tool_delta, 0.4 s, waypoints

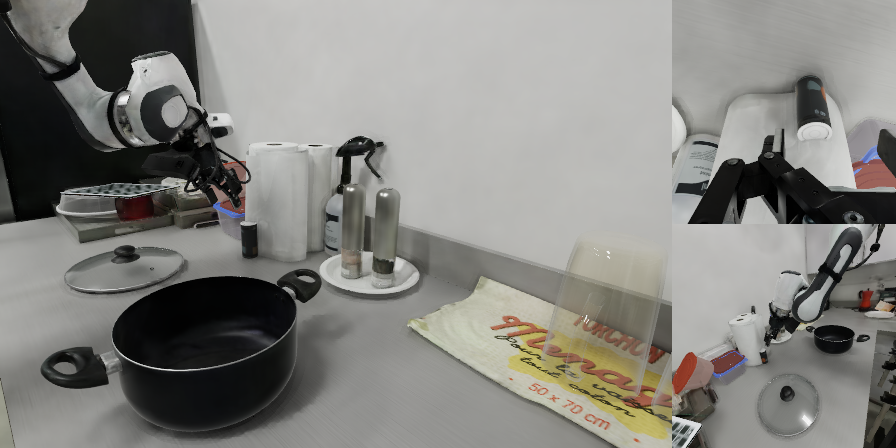R -252 240 887, 22 90 37, -85 0 52, 69. Camera 397, 1 30 95, 100 -2 0

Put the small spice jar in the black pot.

R476502617497498494500
